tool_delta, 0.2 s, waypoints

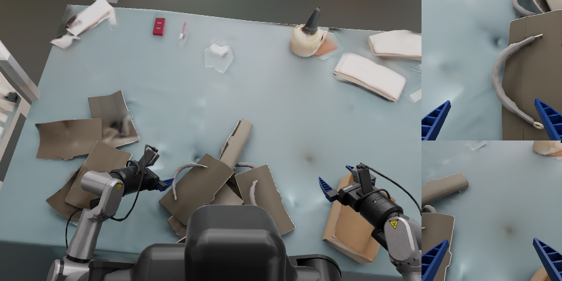R 428 1001 332, -32 56 76, 92 0 38, 102. L -169 1129 379, 50 76 41, 77 -17 -62, 102. Camera 1252, 1 91 41, 100 -1 0

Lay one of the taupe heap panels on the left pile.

L505511543506484516500
